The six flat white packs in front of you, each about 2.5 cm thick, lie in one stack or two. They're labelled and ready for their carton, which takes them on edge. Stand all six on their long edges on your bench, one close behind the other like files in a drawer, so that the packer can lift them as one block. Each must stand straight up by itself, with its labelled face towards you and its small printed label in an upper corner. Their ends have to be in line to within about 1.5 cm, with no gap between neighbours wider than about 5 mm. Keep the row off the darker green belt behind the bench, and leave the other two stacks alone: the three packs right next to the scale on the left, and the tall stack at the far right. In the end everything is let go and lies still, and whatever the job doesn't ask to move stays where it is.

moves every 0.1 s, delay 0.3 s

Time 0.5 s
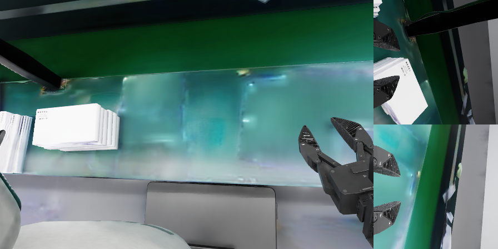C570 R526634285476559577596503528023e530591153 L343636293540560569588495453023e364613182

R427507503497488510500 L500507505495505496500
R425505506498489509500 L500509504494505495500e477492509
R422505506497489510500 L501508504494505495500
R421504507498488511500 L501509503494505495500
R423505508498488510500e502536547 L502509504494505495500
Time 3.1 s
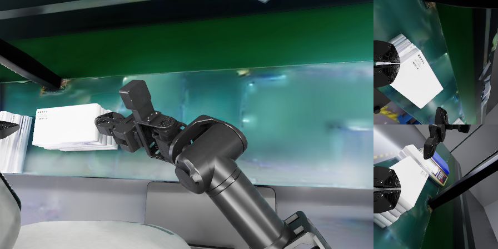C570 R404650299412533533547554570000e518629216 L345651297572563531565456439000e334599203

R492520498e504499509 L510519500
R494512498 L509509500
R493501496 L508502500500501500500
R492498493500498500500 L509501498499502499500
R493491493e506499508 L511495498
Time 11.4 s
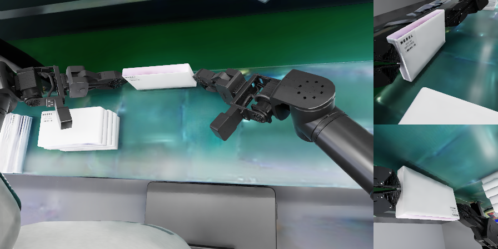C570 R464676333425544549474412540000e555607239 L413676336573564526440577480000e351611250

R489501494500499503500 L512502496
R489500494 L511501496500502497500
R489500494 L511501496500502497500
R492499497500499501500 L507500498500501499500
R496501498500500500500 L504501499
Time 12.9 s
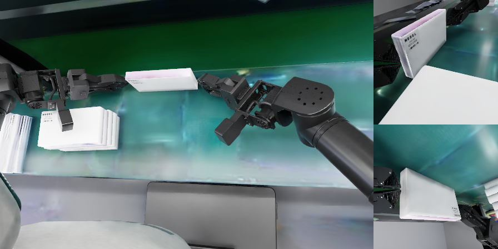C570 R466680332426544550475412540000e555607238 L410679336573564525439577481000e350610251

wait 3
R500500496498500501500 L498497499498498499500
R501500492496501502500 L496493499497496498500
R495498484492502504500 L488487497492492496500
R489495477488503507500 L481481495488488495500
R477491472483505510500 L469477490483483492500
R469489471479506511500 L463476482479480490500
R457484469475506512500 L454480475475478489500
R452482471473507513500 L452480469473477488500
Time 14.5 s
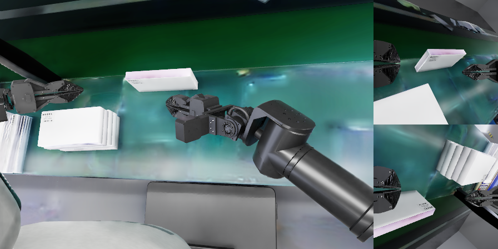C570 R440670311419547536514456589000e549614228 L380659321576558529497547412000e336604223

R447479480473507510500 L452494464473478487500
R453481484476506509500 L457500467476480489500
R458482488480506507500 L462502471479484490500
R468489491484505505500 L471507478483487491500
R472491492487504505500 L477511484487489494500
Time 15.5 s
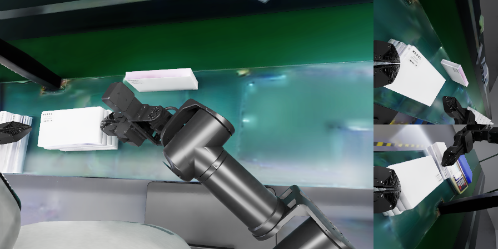C570 R403660298414546521537530588000e519628226 L345660297577555532553472420000e329592203

hold
hold
hold
hold
hold
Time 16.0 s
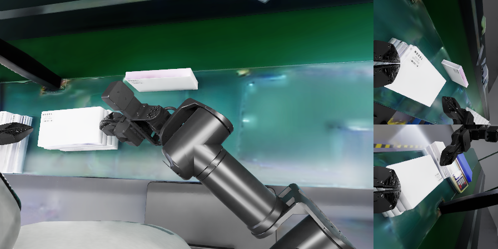C570 R402660298413546521537531588000e518628227 L346660297578554532553471421000e329593204

R499504500 L501505500
R498510500 L502511500
R497515499 L504515500
R495516498 L505517500
R493511498e502498507 L507512500
R491506498e502498510 L509507500
R493501497501498501500 L509503499500502500500
R493497493 L509502497500503499500
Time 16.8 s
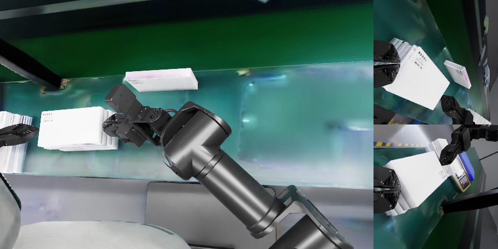C570 R400666298413545521537531588000e518628228 L348666297577554532554471421000e330595204

R494491493500498502500 L510496497
R494485493500498502500 L511490498
R502475496505496501500e514495509 L518480501506507502500
R508465500511495501500e524492512 L525472505512511505500
R522462504520492498500 L538469509520518509500
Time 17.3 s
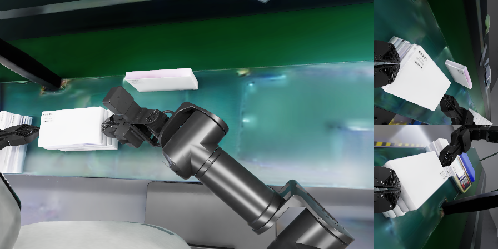C570 R400666298414546520537530588000e522626230 L349666297577555532553471421000e330595204

R532462506527490496500 L548468512527523513500
R543465509531489494500 L559469517531527515500
R550470510533488492500 L565471519533530516500
R554480513534487490500 L571478521534532516500
R556487514533487489500 L572485522534533517500
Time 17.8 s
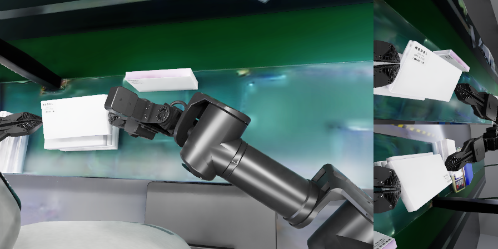C570 R420649304416545529524483595000e542616233 L369651304574560530521521405000e330595204

R556501515532488488500e537469489 L572497521534534516500
R554511518533488487500e527474489 L571504521534536515500
R546527516531488487500 L564521519532537515500
R538536517531489486500 L557530520532536514500e528530556
R523542511527490487500 L543535516528532511500e531528547
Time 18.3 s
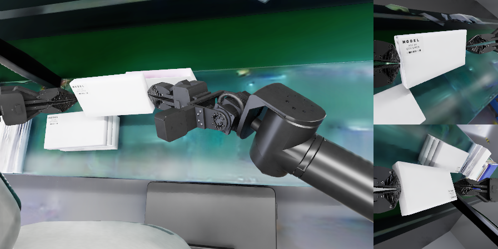C570 R450650314420545540493427568000e562602232 L399652316569567527455569444000e334601220

R511542506523490489500 L532533513524529508500
R499534501517492492500 L521526510518522506500
R495527500512494494500 L517521507514518504500
R491516498506496498500 L514513502507510501500
R491508497e491510500 L513506498501504498500
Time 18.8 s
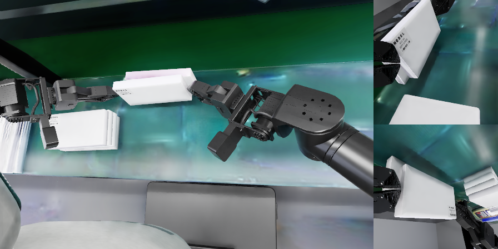C570 R463670321425545548464411528000e563601232 L412671324566571524426567507000e343609238

R490500496500498503500 L511501497500502497500
R489496496500499503500 L511497497500501497500
R489495495500499503500 L511496497499501497500
R489495495500498503500 L511496496499502497500
R489494495500498503500 L510496497500502497500
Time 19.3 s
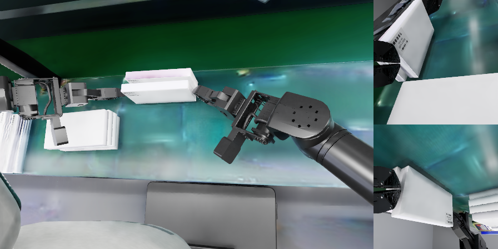C570 R464675322425546548462411525000e560604233 L412675325566571523425565513000e345610241

R489494495 L511496497500501497500
R489493495 L510496497
R489493495 L510496496
R489493495 L510495497500502497500
R489493495 L510495497500502497500
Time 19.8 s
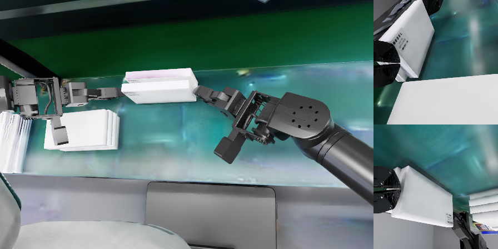C570 R464675322425546548462411525000e560604233 L413675325566571523426566513000e345610241

R489493495 L510496497
R489494495 L510496496
R489494495 L510496496
R488496498 L510498500
R488499501501499503500 L510501504500502498500
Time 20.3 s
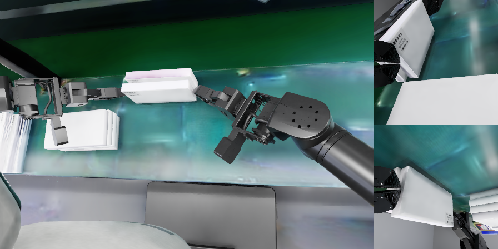C570 R464675322425545548462411525000e560604233 L413675325567571523426566513000e345610241

R489501504501499503500 L510503507
R489503505 L511504508501502498500
R490501504 L511502507501502498500
R490499502 L511500504500502497500
R489499499 L511500501500502497500
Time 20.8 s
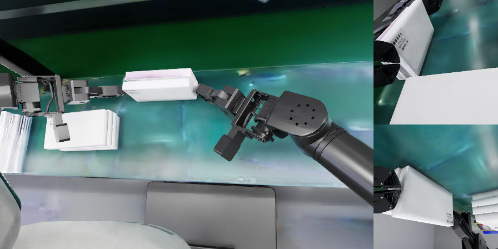C570 R464678325425545549463411525000e558605235 L412678328566571523425565514000e346610244

R489499498 L510501499
R493500498501499501500 L507501499500501499500
R496501498501500500500 L504502499
R500501498 L500502499
R504501498 L496502499499500500500
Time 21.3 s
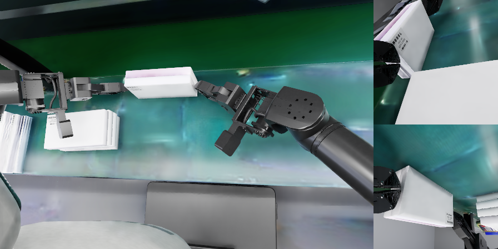C570 R464679327425544550463410524000e557606236 L413679330567570524426565515000e347609246

R507500499 L493501500
R509499501 L490499500
R506499501 L493499501
R502499501 L497500501
hold
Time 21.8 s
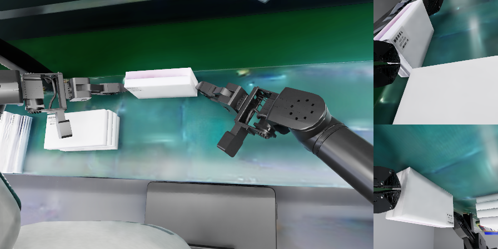C570 R466680326425544549463410524000e557606236 L411679330568570523426566515000e346609246

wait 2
R501499499499501501500 L498499500499499500500
R501499496497501501500 L497497500498497499500
R499499491495502502500 L494493500495494498500
R497499487493503504500 L492491498492491497500
R492499483490504506500 L487488498489487495500
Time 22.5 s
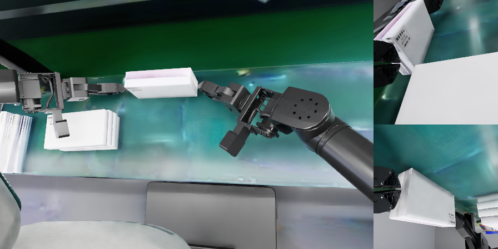C570 R467679326425544550464410526000e558605235 L410678330567570523426567513000e346609246

R488498481488505506500 L483487496487485494500
R481495480485506508500 L477487493484481492500e490497485
R476493479483506510500 L473487489481479491500e486495479
R470491480481507511500 L465493483477477492500
R466491480479508512500 L465493481476475490500
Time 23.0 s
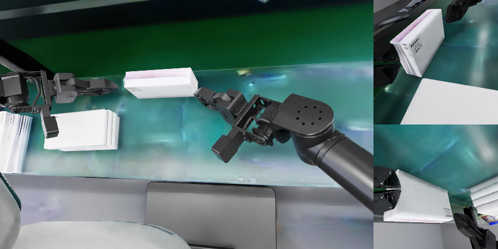C570 R462678319425545548478414546000e558607231 L404670329569568525435573480000e344609241

R464490480479508512500 L465495478475475490500
R464490482479508511500 L465496477475475490500
R463489483479508511500e480518485 L465496477475475489500
R462488484479509511500e477520485 L465497476475476489500
R462489485478509512500 L465498476476476489500
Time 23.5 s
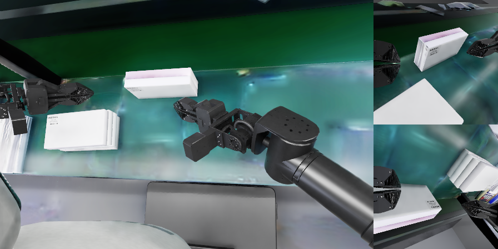C570 R444674310422546542506438578000e552613226 L385664321570566527475557422000e337605225

R462488485478508512500 L466499477476475489500
R463489487478509510500 L466500476475476489500
R462488487478509510500 L467499476475476489500
R462488488479508510500 L467500478476476489500
R464489489480508510500 L469501479478478489500
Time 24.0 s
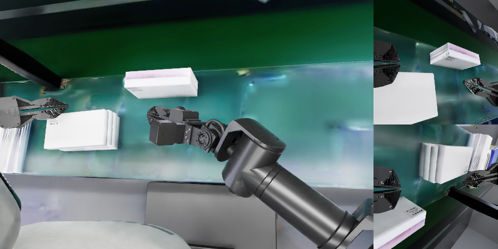C570 R428670305420547538529473592000e541621221 L368663311571565528520519404000e333600211

R468490492482507509500 L472502481480480490500
R471493493484507507500 L475502483482482491500
R476495495486506505500 L479503486485485492500e501500497
R479496494487505505500 L482504488486487493500e501501500
R485498497491504504500 L487504492489490494500
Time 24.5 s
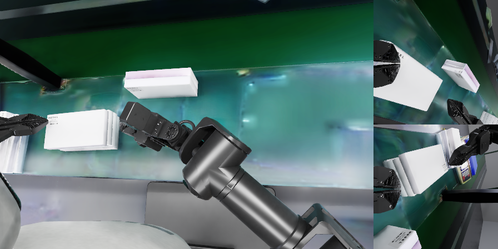C570 R411666301418546534543512589000e525627219 L353664302571564530555475421000e332597204

R487500497492503503500 L489503495492492496500
R492503498494502502500 L493503497495494497500
R495502499497502502500e503499506 L497502499497497498500
R499503499e507499506
R501502499
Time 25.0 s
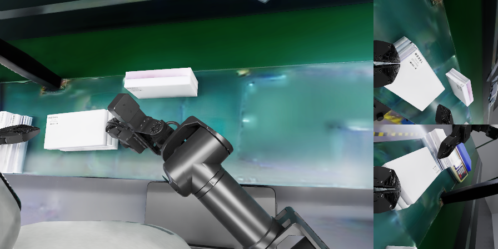C570 R403665299417545532548530583000e516629218 L346666297572563530565456438000e331597204

hold
hold
R498505498 L501506499
R497510498 L501510498
R496515497 L503514497500499500500
R494516497500499500500e502499508 L504517498
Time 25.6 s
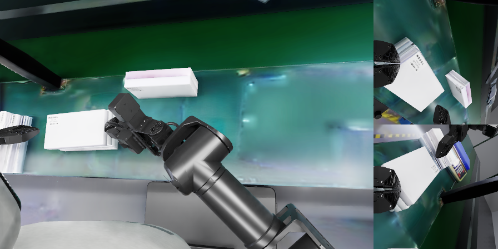C570 R403667299417545532548530582000e517629220 L346667297572563530565455439000e332597204

R492512497e502499511 L507513499
R493508499 L508507500
R491500495499498501500 L509502499500501499500
R490496492 L510501497
R492489493500498502500 L510495498500502499500
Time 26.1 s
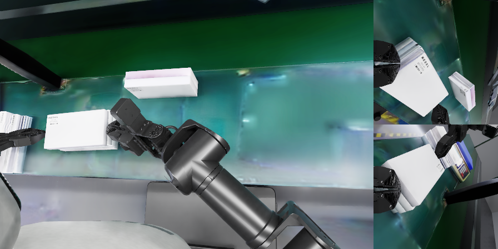C570 R400673298417545531547530583000e517628222 L349673296572563531566455439000e333599204

R492482494500498502500e506498509 L512489499500502498500
R502472497508495500500e520495514 L521479503508509501500
R511465501517491498500 L529472507516517505500
R526464505526487494500 L544470511525525509500
R538465507532485490500 L556470515532531512500
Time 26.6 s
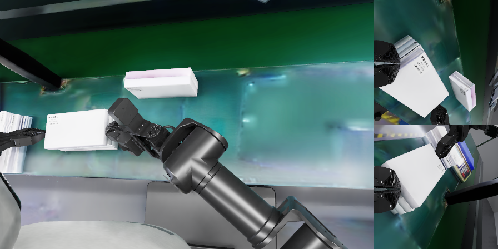C570 R403668299417546532546522586000e525625225 L352668298571564530563463431000e334599203

R547470511536484488500 L566476517535534513500
R551475512537482487500 L569482518536535513500
R554486512537482485500 L572487519536536513500
R555491513537483484500e544463499 L572491520537536513500e506518531
R554505512536483483500e534468496 L572501520537536512500e511522539
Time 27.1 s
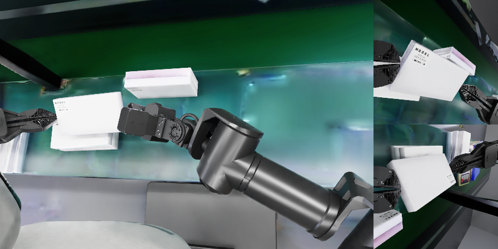C570 R426656306419545538523463590000e547615231 L375657306571564529521520404000e335601204

R554513514536484483500 L572509520537535511500
R543525510533485484500 L561520514533533510500
R530533506529486485500 L551527510530530508500
R513533499522488488500 L534527506523523505500
R503529496517490491500 L524522502518519503500
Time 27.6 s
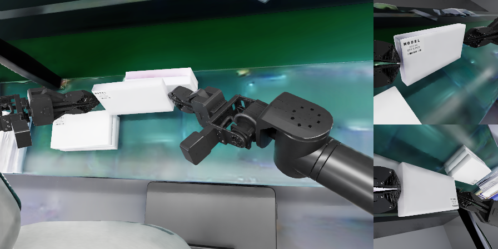C570 R458662316424544547474412541000e564599231 L407664317572564527452573452000e341609222

R493518494508494497500 L514514501509510500500
R490511494e492511498 L512505499502503497500
R489502494500498503500e494508498 L510501498500501497500
R489498494499498503500 L511498496500502497500
R489495495 L511495497500502497500
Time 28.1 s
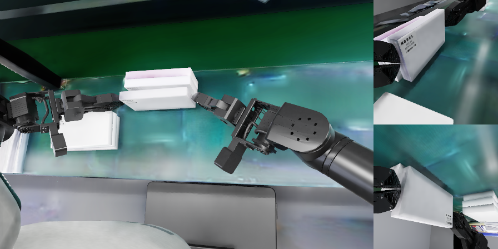C570 R463674316425545548459411520000e564599232 L412675319573563526440577478000e346614232

R489495495 L510495497
R489495494 L510495496
R489495494 L510496496
R489495494 L510496496
R489495494 L510495496
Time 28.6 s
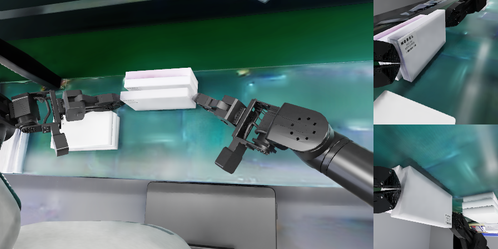C570 R463675316425545548459411521000e563601232 L412675319573563525440577478000e347614233

R489495494 L510495496
R489495494 L510495496
R489495494 L510495496
R489495494 L510495496
R489495494 L510495496
R489498497501499503500 L510498500501502498500
R489501500501499503500 L510500503
R489505503500499503500 L511502506501502499500
R489506505500499503500 L511503508501503499500
R489503504500499503500 L511502507501502498500
R489501502500498503500 L510501504500502497500
R489500499500498502500 L510500500500502497500
R489499498 L510500499
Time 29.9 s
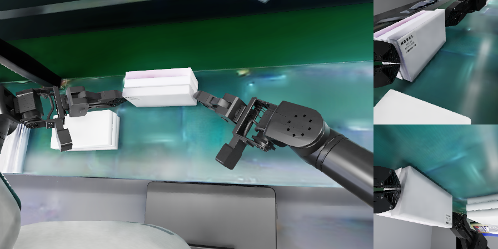C570 R463679320425544550461410520000e561603234 L412678323572565526439576480000e348614236

R492500498 L507500499500501498500
R496501499500499501500 L503502499499500499500
R500501498 L499502498
R504501499500500499500 L496502498499500501500
R507501499 L493501499
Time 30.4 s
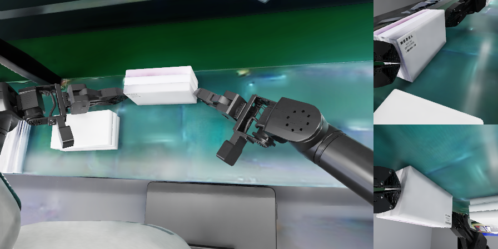C570 R464679322424543550462410520000e560604235 L412679325573564526439577480000e349614239

R508500499 L492499500
R504499499 L494500500
L497500501
hold
hold
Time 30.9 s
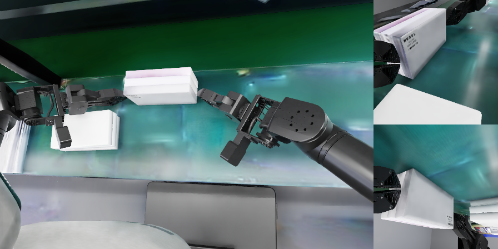C570 R466680321425544550461410520000e560603235 L410680324572564525439577480000e348613239

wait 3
R502500498498501502500 L497498500499499499500
R505499496496502503500 L495496500497497498500
R503498490492503504500 L488493499492493497500
R498496484489504506500 L483491496488490496500
R484495479484506509500 L474491491483486494500
R475495478480508510500 L469491488479483492500
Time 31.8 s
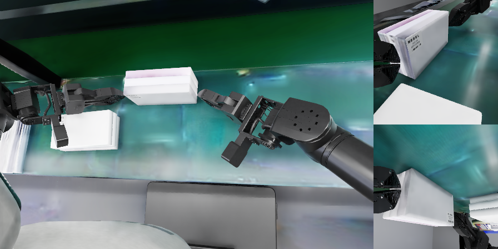C570 R466678319424543549467410529000e561603233 L407676325573564525444577469000e346612237

R464493477476509513500 L461493483475479492500
R459493477473511514500 L458493479472477491500
R456493479473511514500 L458494475471478491500
R453492479473511515500 L458494475471478491500
R453493481472511514500e474526485 L458494474471477491500
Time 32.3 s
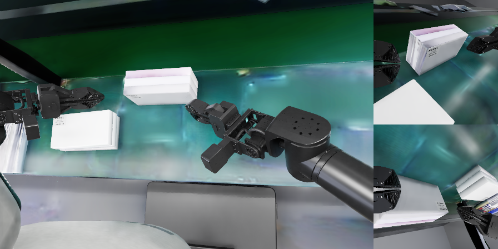C570 R454676310423545545492423564000e559606228 L391670320574563525471563428000e341609229

R453493481471511514500e470527484 L458496473471477491500
R453493485471512514500 L458497473471477491500
R452494486472511513500 L458497474471477491500
R453493488473511512500 L460499475472478491500
R455494490473511511500 L461502477474479491500
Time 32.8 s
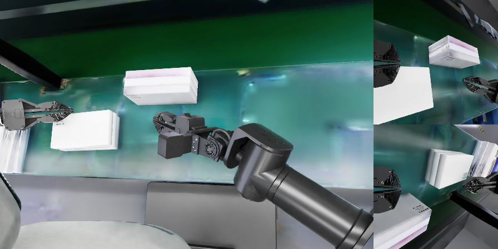C570 R428674301419546538528473592000e544618223 L366667308574563522521509403000e332599214

R461495495477510510500 L467505480477482493500
R466496498481508508500 L471508483480484494500
R475500500484507506500 L480510487484488495500
R480499502488506505500e474506497 L485512490487490496500
R488502502492504503500 L494509495491494497500
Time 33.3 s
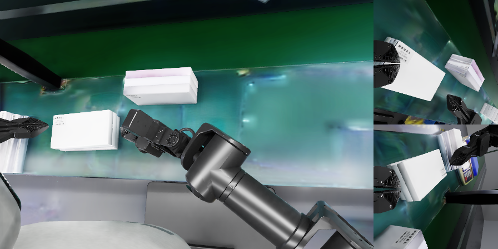C570 R408672297417545532544519588000e527626221 L349669299575563521551466421000e328593211

R492502502495502502500 L499508498495496498500
R497502501 L502504499498498499500e503505501
L501502499
hold
hold
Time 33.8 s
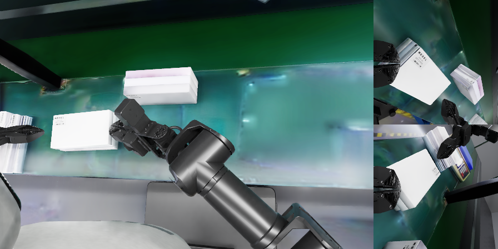C570 R403672298416545532547530583000e519628220 L346673297575563520557456430000e328593213

hold
hold
R499505502 L502505500
R498510503 L504510501
R497515502 L506515501
R495516500e499499510 L506516502
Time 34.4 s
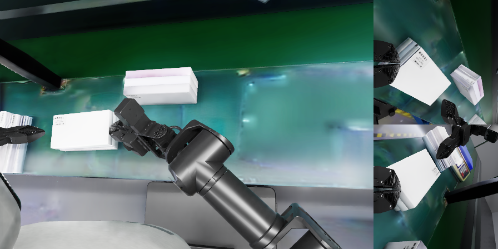C570 R403672299416545532548530582000e518628221 L346673297575563521556456430000e328594213

R493512499e500499512 L508512501
R494508499 L509507500
R492501495500498500500 L509503499
R491497492500497501500 L509501497499501498500
R492490493500497502500 L509495497499502498500
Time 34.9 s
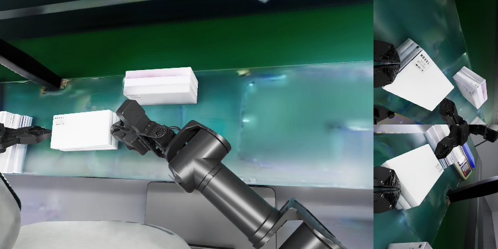C570 R400678300417545532548530583000e518628224 L349679298575563521557456430000e330597214

R492483493500498502500 L510489497
R499472495508495500500e517495510 L516478501509507500500
R506464497516492498500e527492515 L523470503517512501500
R521462500526487493500 L538469505525518504500
R533462501533485490500 L550469509531523507500
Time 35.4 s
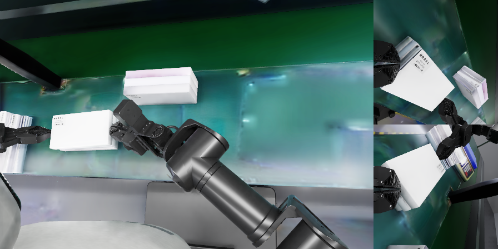C570 R401675299417546532546526585000e522626226 L350675298575563521555459427000e330597212

R544469504536483488500 L561474511535525508500
R549477503537482487500 L566480512537525509500e517519490
R554487505537483485500 L571488510536526509500e519523498
R555494505536483484500e545465497 L572491514537525510500
R554502505536483483500e537467494 L572497514537525510500
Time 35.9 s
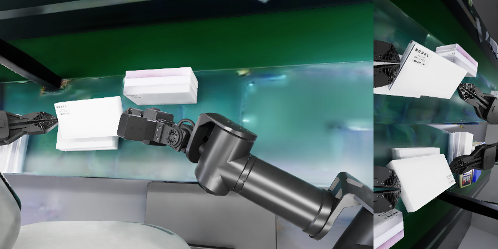C570 R426660305419544540519456588000e548614231 L375662304574561528517523404000e334600206

R555509507536484482500 L573502511537526510500
R547517505533485483500 L565511509534524510500
R538522503529486484500 L558515507530521508500
R522525498522488488500 L542518504523516506500
R510524496517490491500 L532517500518513504500
